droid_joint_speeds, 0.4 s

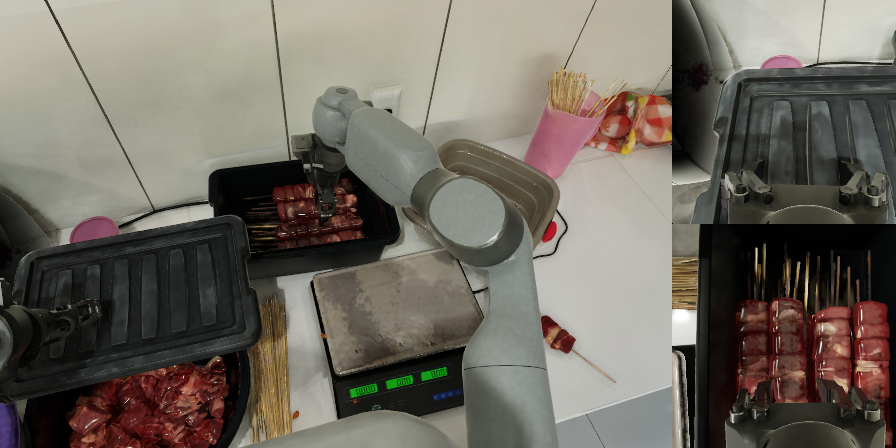R joints 40 71 -97 40 45 -19 -72, 692 -184 125, 6 12 -99, 99 -9 5, 51. L joints 116 19 -89 -117 -139 38 -54, 518 291 240, 59 -2 -81, -4 -100 0, 83. Camera 72 -49 972, 56 -16 -81, -26 -96 0

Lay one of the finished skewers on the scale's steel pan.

[0.00, -0.01, 0.01, 0.01, 0.00, 0.01, 0.01, 0.41, 0.00, 0.00, 0.00, 0.00, 0.00, 0.00, 0.00, 0.26]
